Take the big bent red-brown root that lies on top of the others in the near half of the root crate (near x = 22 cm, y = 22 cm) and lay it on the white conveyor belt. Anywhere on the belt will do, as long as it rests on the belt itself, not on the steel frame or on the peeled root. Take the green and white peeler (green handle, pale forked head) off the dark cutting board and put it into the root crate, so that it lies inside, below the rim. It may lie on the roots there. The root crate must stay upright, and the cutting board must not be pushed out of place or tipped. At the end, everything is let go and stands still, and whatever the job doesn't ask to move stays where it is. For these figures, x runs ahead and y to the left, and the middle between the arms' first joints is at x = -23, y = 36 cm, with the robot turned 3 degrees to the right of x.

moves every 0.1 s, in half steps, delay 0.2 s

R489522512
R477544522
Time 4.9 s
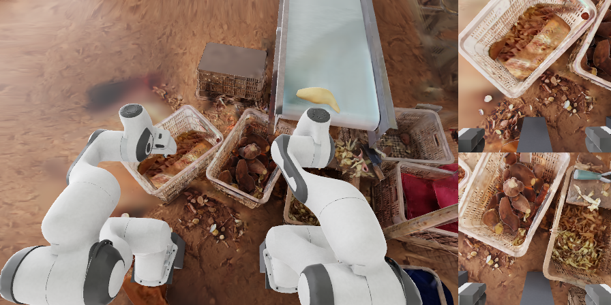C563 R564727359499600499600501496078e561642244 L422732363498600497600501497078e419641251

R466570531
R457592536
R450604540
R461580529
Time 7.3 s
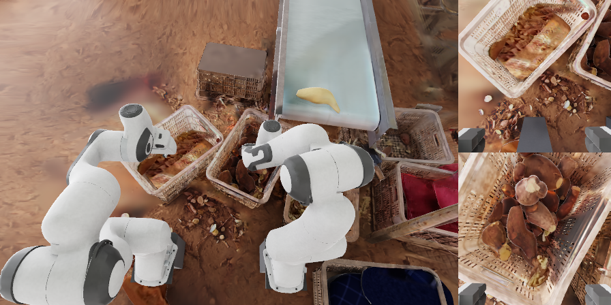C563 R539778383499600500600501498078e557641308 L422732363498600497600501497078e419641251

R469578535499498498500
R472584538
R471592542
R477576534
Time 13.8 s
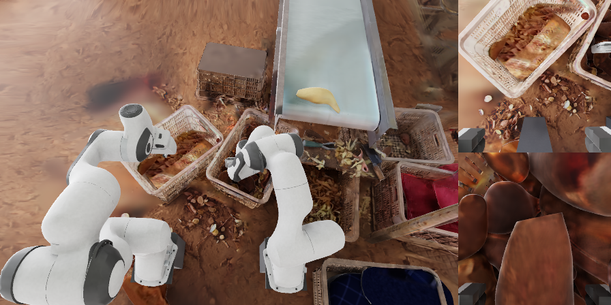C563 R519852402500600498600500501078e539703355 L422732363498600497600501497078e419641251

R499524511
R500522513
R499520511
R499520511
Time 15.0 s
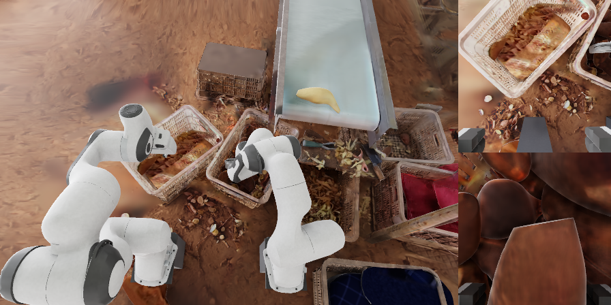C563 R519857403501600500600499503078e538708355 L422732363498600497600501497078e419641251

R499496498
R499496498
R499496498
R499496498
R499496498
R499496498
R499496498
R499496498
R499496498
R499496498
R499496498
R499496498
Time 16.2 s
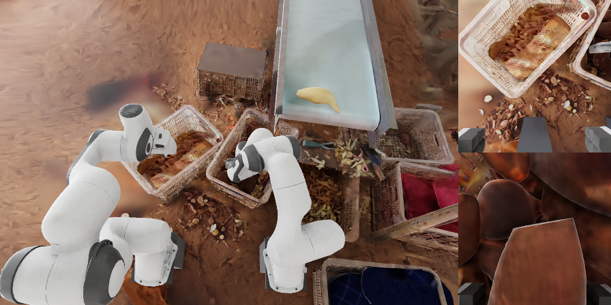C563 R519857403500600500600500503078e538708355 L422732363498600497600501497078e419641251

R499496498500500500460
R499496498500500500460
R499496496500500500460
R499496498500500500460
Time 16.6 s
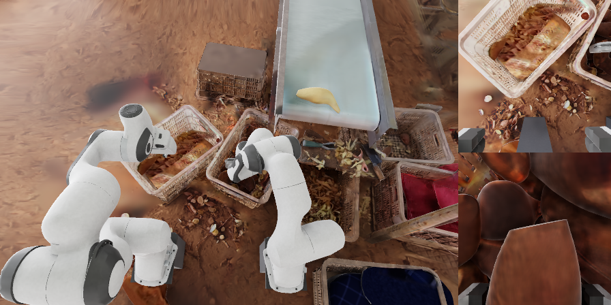C563 R519856404500600500600500503067e538708355 L422732363498600497600501497078e419641251

R499496498500500500460
R502476499
R502456499
R503412497
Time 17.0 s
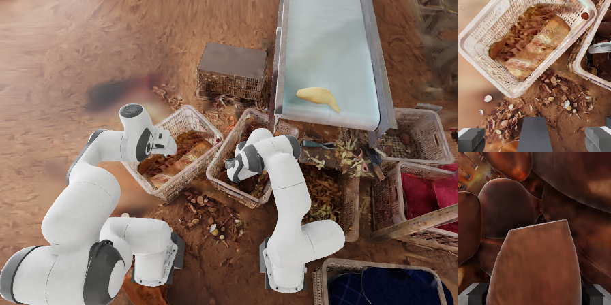C563 R519857403501600500600499503067e538707355 L422732363498600497600501497078e419641251

R505374496
R509342489
R513322481
R520314469
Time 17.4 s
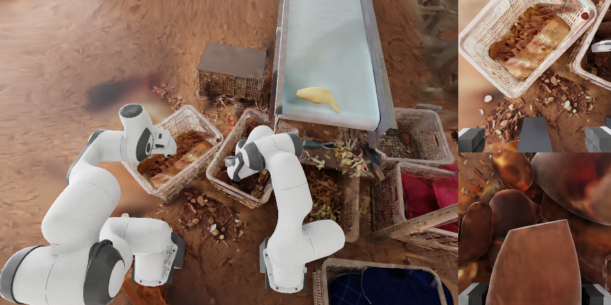C563 R519850404500600501600500503067e538702354 L422732363498600497600501497078e419641251

R519364467494500500490
R522368462494500500490
R518416469494500500490
R514450479
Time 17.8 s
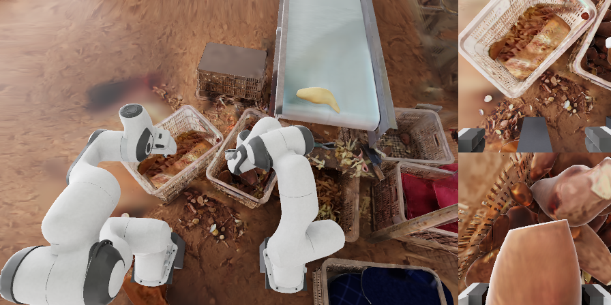C563 R520824403501600502600499503067e540680347 L422732363498600497600501497078e419641251

R509476489
R505492496
R504498501
R503496503
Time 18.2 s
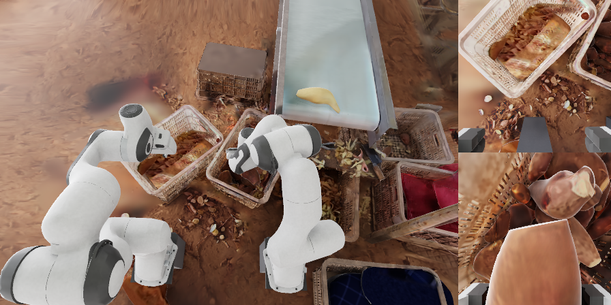C563 R521816399501600501600499503067e542671342 L422732363498600497600501497078e419641251

R502496506
R500496506
R498496507
R495496506
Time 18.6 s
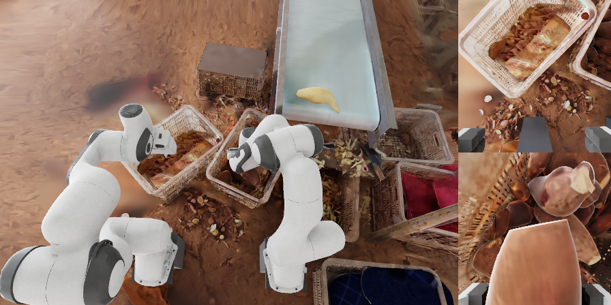C563 R522817399500600500600500503067e543671342 L422732363498600497600501497078e419641251

R495496506
R497498503
hold
hold
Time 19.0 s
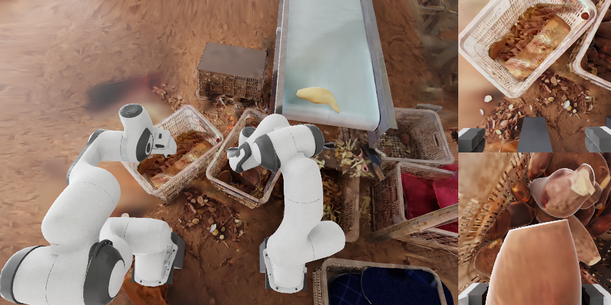C563 R522816399500600500600500503067e544671342 L422732363498600497600501497078e419641251

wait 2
R507476496501490498490
R514448492503482495490
R535408483503468491490
R552374472505456488490
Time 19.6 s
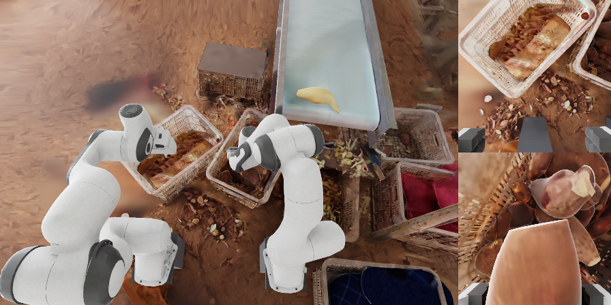C563 R522815400500600500600500504067e544669341 L422732363498600497600501497078e419641251

R578358460504450484490
R596354450504448484490
R611362445504448484490
R620374447502448485490
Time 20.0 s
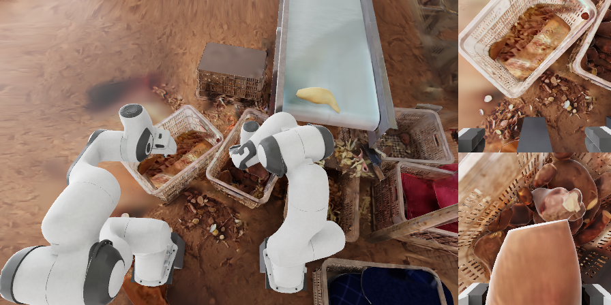C563 R525803400504600501597496522067e546661335 L422732363498600497600501497078e419641251

R625386458501448483490
R627392470501448483490
R626398489501446483490
R624402502501446483490
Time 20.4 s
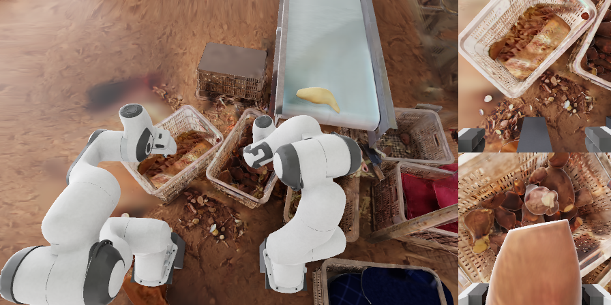C563 R543782394512599503586488549067e555646318 L422732363498600497600501497078e419641251

R624404515499446484490
R624408523499448482490
R625410533499448482490
R626410543498448480490
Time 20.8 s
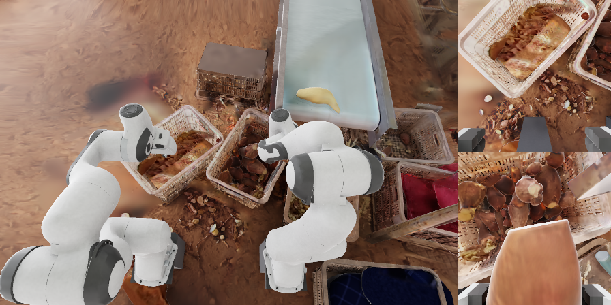C563 R562767395518598506569483570067e561640306 L422732363498600497600501497078e419641251

R626412556496448480490
R627412562496448478490
R627414568495448476490
R628416570493448477490
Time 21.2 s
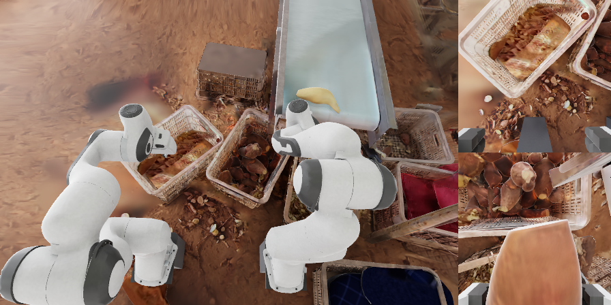C563 R578756399523597509550481584067e564638299 L422732363498600497600501497078e419641251

R616426565494454479490
R602436561494460479490
R593446558494464481490
R567468549495474485490
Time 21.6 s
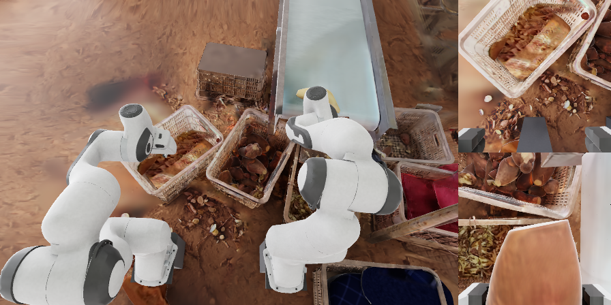C563 R596744406528595511525481595067e566638299 L422732363498600497600501497078e419641251

R568474552495474485490
R574476557495472483490
R586470564494468481490
R574478557495476483490
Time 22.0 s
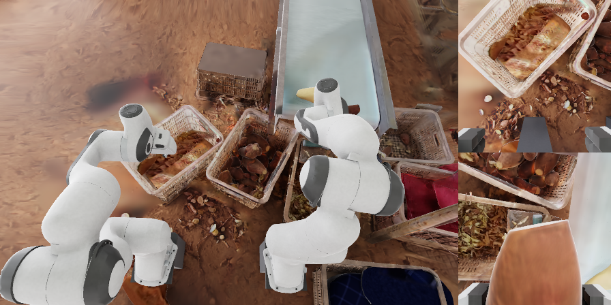C563 R607735411532594513509483598067e567638299 L422732363498600497600501497078e419641251

R577478562495474483490
R580480565492472481490
R589478573492468480490
R595482580492466480490
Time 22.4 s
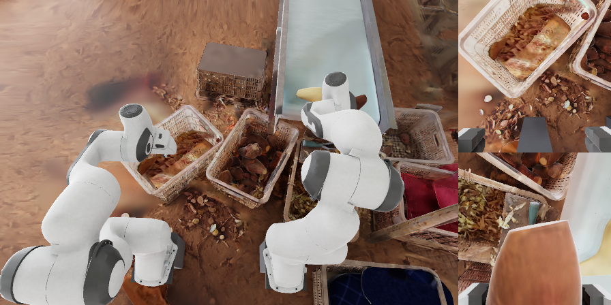C563 R615731415535593514497486599067e569639302 L422732363498600497600501497078e419641251

R601486584491466478490
R599490587491468478490
R596498590491468478490
R594504595491468478490
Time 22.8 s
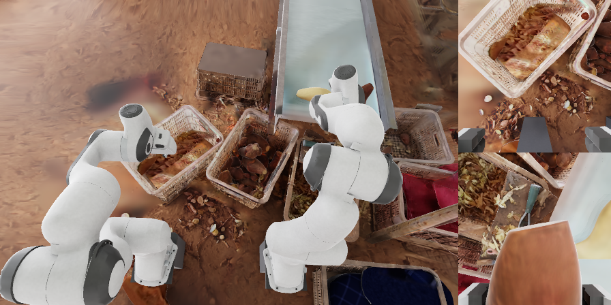C563 R627727423539591516478492597067e572642309 L422732363498600497600501497078e419641251

R594508597491466478490
R572508579494476481490
R571514581495476483490
R570518585492474481490
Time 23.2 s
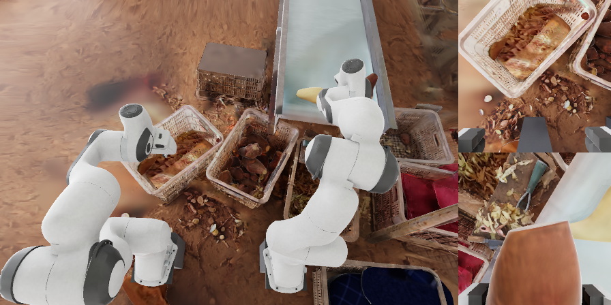C563 R637726431543589517465499594067e575646317 L422732363498600497600501497078e419641251

R577518594492470480490
R564518581495476483490
R567522584495476483490
R570526587492474481490
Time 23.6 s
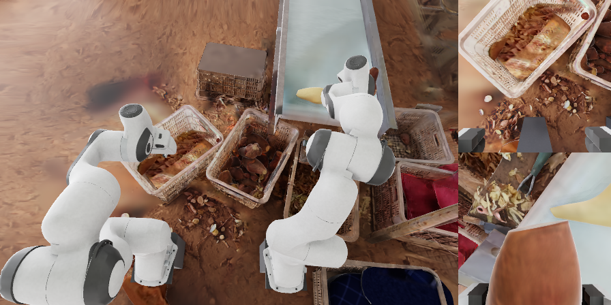C563 R646728439546587518454506589067e578652324 L422732363498600497600501497078e419641251

R577526594492472480490
R564522581495478483490
R564536581495478483490
R564548579492476481490
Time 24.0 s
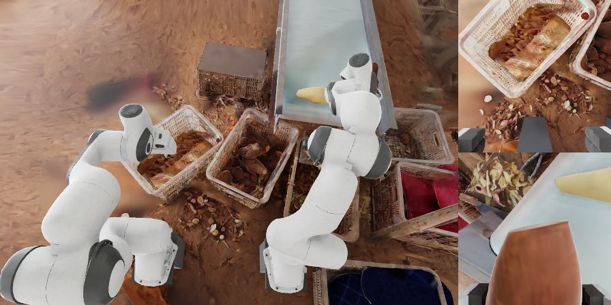C563 R655731448549585519444514582067e583661333 L422732363498600497600501497078e419641251

R564558581492474480490
R554548569495480483490
R545556559497484484490
R536556550498486486490
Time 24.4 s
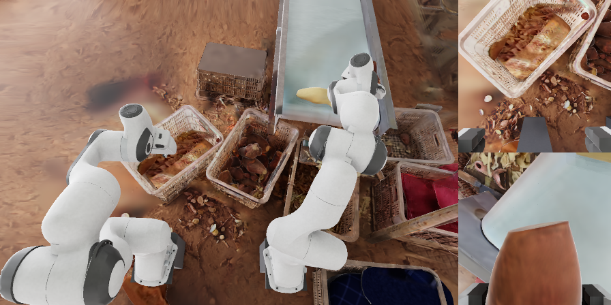C563 R661735454551584520438520575067e587669339 L422732363498600497600501497078e419641251

R530554543498486488490
R525548541499486490490
R524542537501488489490
R521534535503490489490
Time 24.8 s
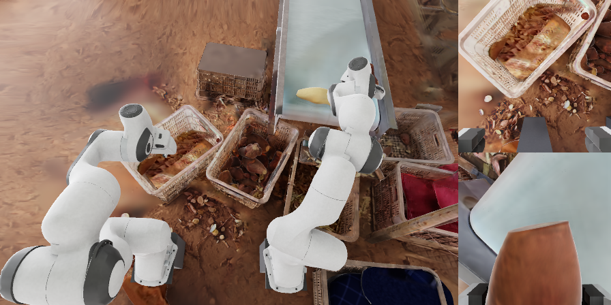C563 R666744459553583519434526571067e590679344 L422732363498600497600501497078e419641251

R521528533503490489490
R518524530503490491490
R515522529505490490490
R512524526506492492490
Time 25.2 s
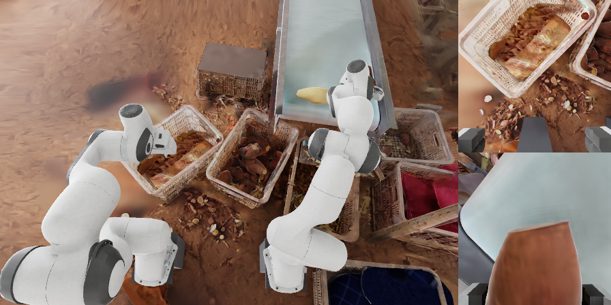C563 R668749461554582519433528568067e592683345 L422732363498600497600501497078e419641251

R511526524506492492490
R509524524506494492490
R509518524506494492490
R509514524506494492490
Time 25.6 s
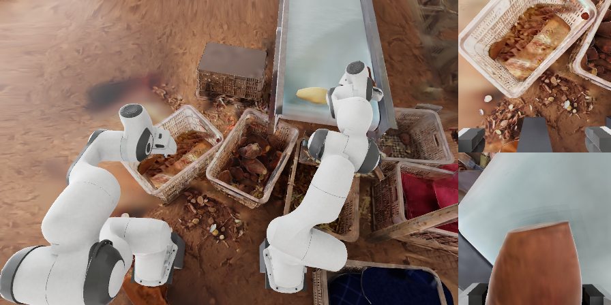C563 R668751461554582519432529568067e592685346 L422732363498600497600501497078e419641251

R511510524508494491490
R511508524508494491490
R511508524508494491490
R508510520506496494490
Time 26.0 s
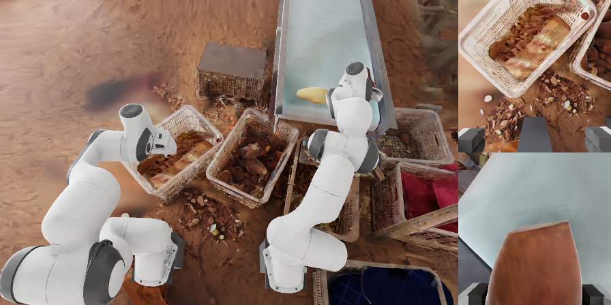C563 R668752461554582519432529567067e592686346 L422732363498600497600501497078e419641251

R506510513
R502506508
hold
R498496501
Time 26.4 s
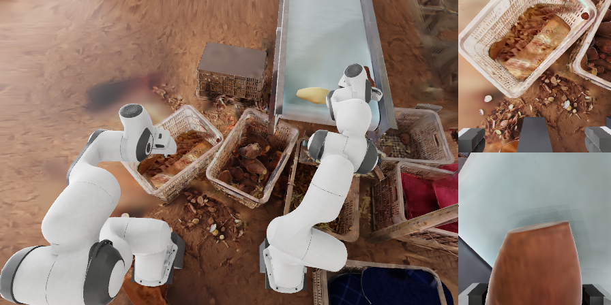C563 R669753463556580522431530566067e593688347 L422732363498600497600501497078e419641251

R498496499
hold
hold
hold
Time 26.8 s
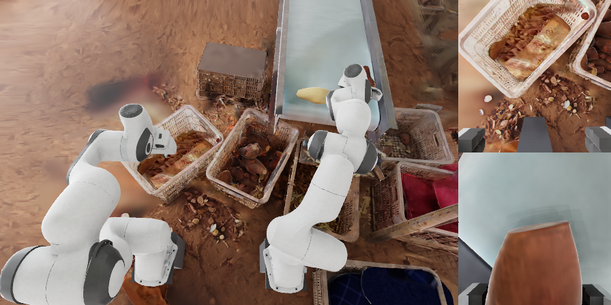C563 R669753464556579523431529567067e593689347 L422732363498600497600501497078e419641251

R499498496498500501514
R499498496498500501512
R499498496498500501512
R498504494
R497514490
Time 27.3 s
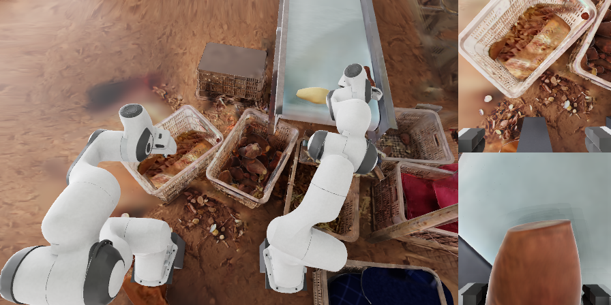C563 R670752465557579524431529567076e593689347 L422732363498600497600501497078e419641251

R495520491
R495520491
R479494486
R463464482
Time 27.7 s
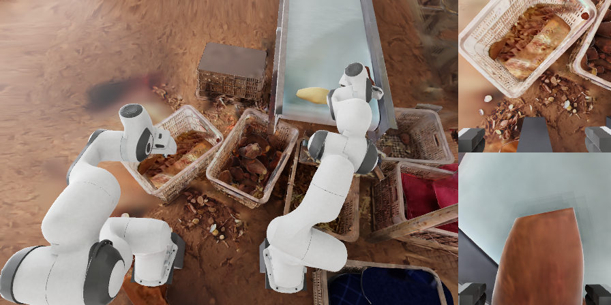C563 R670751465557579524432529567078e593689347 L422732363498600497600501497078e419641251

R439426464502502506500
R415396446505506509500
R414410422512514517500
R418438402514518527500
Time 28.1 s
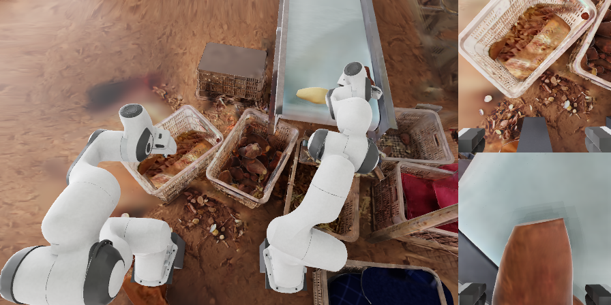C563 R666748464555580524431528567078e592684345 L422732363498600497600501497078e419641251

R439472403514518525500
R448498399518520530500
R455510399521524535500
R464510417518520532500
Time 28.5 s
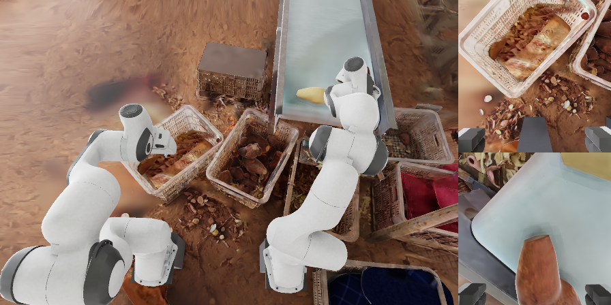C563 R656738454551583524434518573078e587667337 L422732363498600497600501497078e419641251

R464504415519522534500
R461498412522524537500
R465494425518522532500
R464494417518524532500
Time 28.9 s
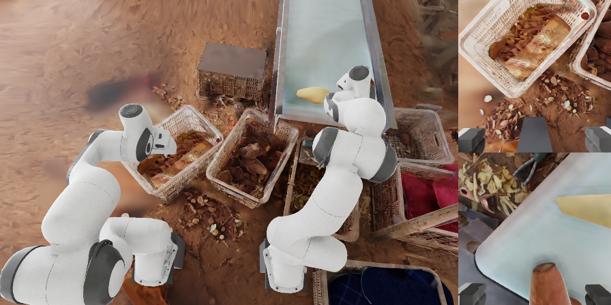C563 R651740443540588526440504580078e585658329 L422732363498600497600501497078e419641251

R463494411519528536500
R467494426518524530500
R467498418516526533500
R463500413517528537500
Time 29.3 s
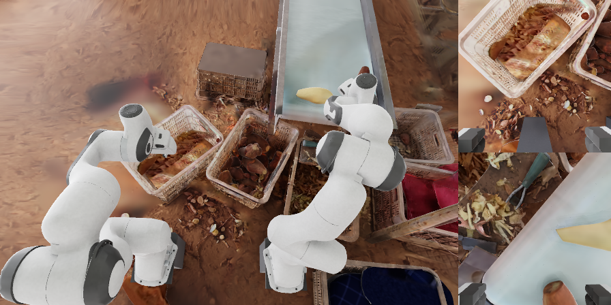C563 R645741433529591529450489586078e584651321 L422732363498600497600501497078e419641251

R473500431515524529500
R474508428513524529500
R472518427514526533500
R469534426516530539500
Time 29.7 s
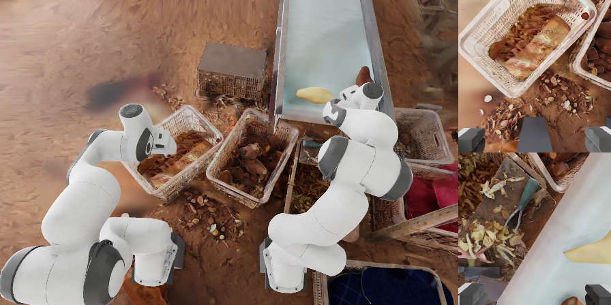C563 R640742424519593531462478590078e583647314 L422732363498600497600501497078e419641251

R469546426515532542500
R473558433513534542500
R476568442512534540500
R488550460509526529500
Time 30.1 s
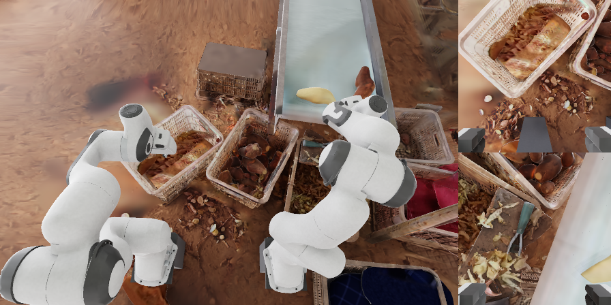C563 R634748414503594534483467593078e582644309 L422732363498600497600501497078e419641251

R491556469508526527500
R491564476507528529500
R495558483508524525500
R496572480506524527500
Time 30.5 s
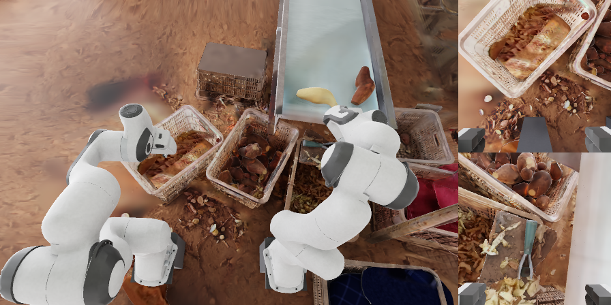C563 R629756407493593536499464593078e583644308 L422732363498600497600501497078e419641251

R496580480505526532500
R499568484504524528500
R498576486503524530500
R493580490502528535500
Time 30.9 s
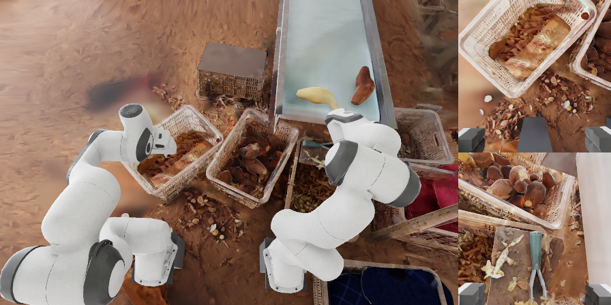C563 R625766403482590539517464592078e587646310 L422732363498600497600501497078e419641251

R497564497503522530500
R497572511502524533500
R497578526503526537500
R504564532503522530500
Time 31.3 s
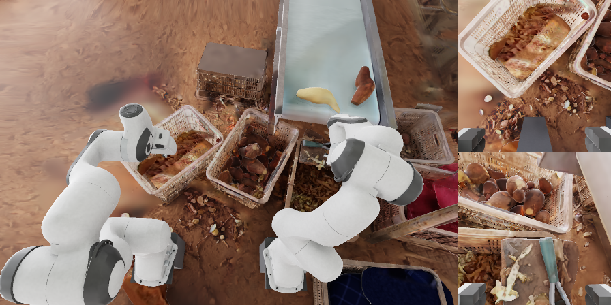C563 R622777400473588540531469590078e592650313 L422732363498600497600501497078e419641251

R506570548502524533500
R508572560500526534500
R507570565500528534500
R510566566501526531500
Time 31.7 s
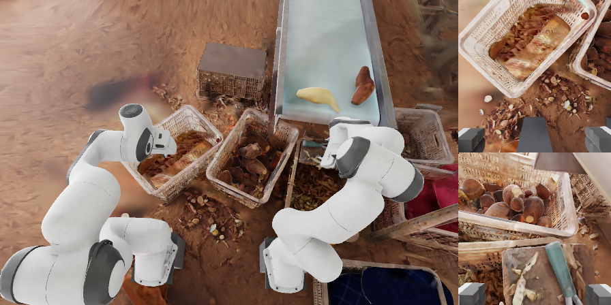C563 R619786402463584541542476587078e598656317 L422732363498600497600501497078e419641251

R512560559500522527500
R514550554501520523500
R515540548501518518500
R515532542500516515500
